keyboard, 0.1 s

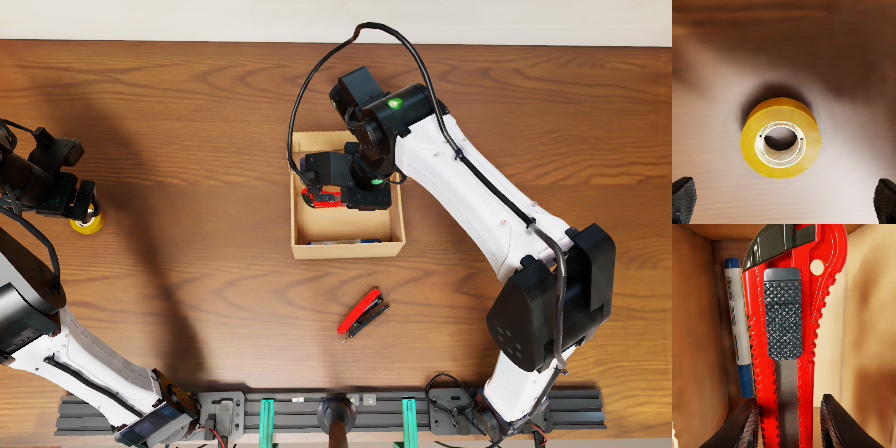R 48 653 273, -17 98 0, -5 -1 100, 27. L -442 718 274, 3 100 5, 99 -2 -14, 84. Camera 788, 3 94 33, 100 -3 0

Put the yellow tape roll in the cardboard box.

R> f16 s2 x27 L> f12
